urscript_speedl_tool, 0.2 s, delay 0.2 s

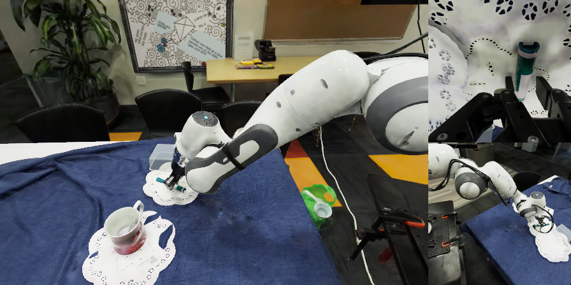R -161 556 554, -39 90 20, -47 -1 -88, 32. Camera 579, -1 56 83, 100 2 0

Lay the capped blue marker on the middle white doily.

speedl(in_tool([-0.001, -0.011, 0.001, 0.03, -0.02, 0.00]), a=5)
rq_move(161)
